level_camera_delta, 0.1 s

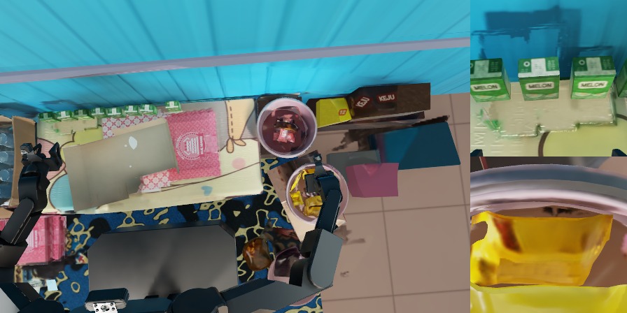R 310 1335 27, -2 99 14, 99 0 16, 60. L -666 1176 141, -6 57 82, 100 1 7, 59. Camera 1377, -1 100 9, 100 1 0

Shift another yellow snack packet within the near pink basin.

R499498515506503501498 L500500500500500500501
